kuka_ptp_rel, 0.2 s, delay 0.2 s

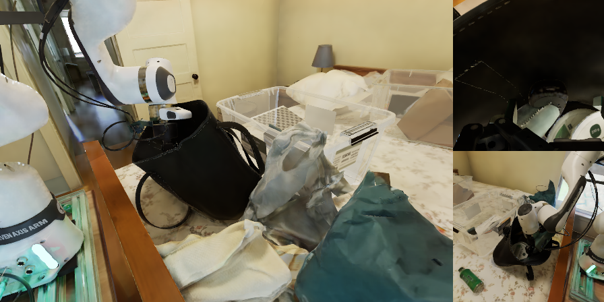R joints -58 27 73 -148 -49 126 71, 352 85 124, -16 -27 -95, 23 93 -30, 88. Camera 193 -550 544, 45 75 -49, 84 -53 -5

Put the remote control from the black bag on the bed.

PTP_REL {A1 -0.23, A2 0.30, A3 0.23, A4 0.02, A5 -0.20, A6 -0.22, A7 0.15}
